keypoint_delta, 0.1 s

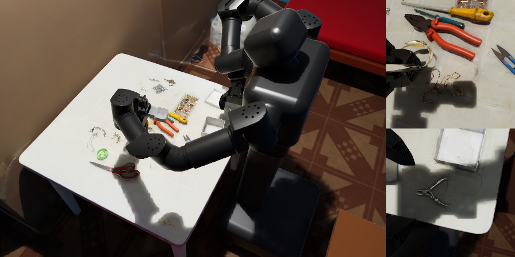R 189 1189 924, 0 100 0, 96 0 -29, 94. L -217 1185 824, 2 100 10, -28 10 -96, 4. Camera 1232, 0 82 57, 100 0 0

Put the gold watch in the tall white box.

R500500500 L569483506499499497497501488
